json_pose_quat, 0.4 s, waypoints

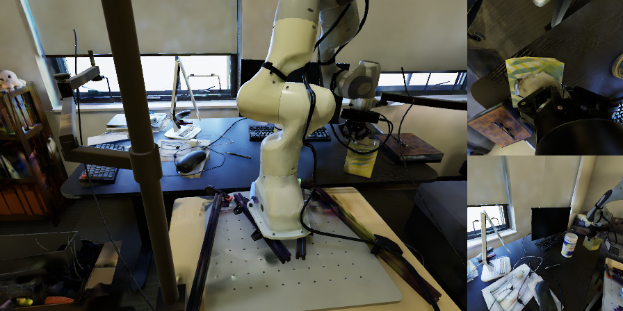R 316 -415 112, 1 0 -100, 54 84 0, 12. Camera -666 205 628, 87 -9 -48, -11 -99 0
{"arm": {"position": [0.316, -0.415, 0.112], "rotation": [0.003, 0.283, 0.959, 0.000], "gripper": 0.012}}

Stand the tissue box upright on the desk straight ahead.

{"arm": {"position": [0.323, -0.355, 0.172], "rotation": [0.000, 0.354, 0.935, 0.000], "gripper": 0.000}}
